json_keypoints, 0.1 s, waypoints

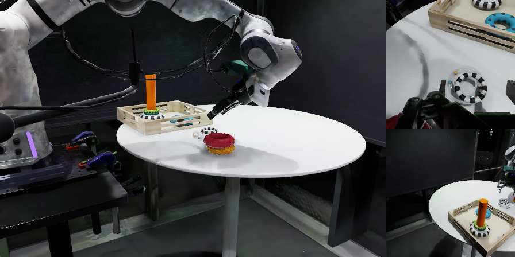R 594 -89 90, -36 68 -64, 89 46 -1, 84. Camera -48 -1037 359, 49 83 -27, 86 -50 0
{"arm": {"points": [637.7, -170.2, 166.5, 548.4, -113.1, 90.2, 640.1, -64.9, 89.1]}}

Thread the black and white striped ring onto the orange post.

{"arm": {"points": [629.5, -154.1, 131.6, 540.4, -97.0, 54.9, 632.2, -48.6, 54.4]}}
